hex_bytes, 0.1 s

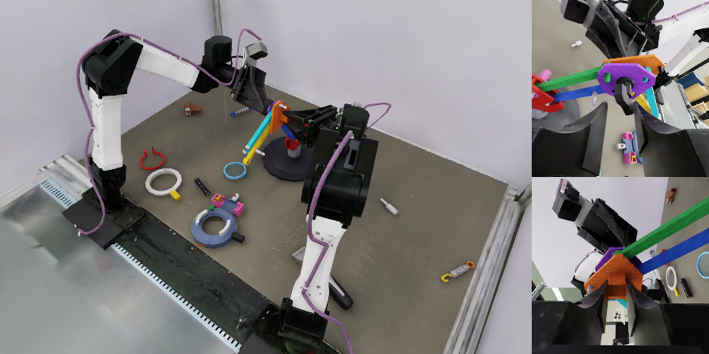R 56 547 721, -62 0 78, -3 100 -3, 21. L -8 551 770, 80 3 -60, -45 -63 -63, 35. Camera 776, 0 73 68, 100 1 0

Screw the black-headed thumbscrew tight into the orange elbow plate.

8057FE7FB800800800FE48008008007FA8088039B3
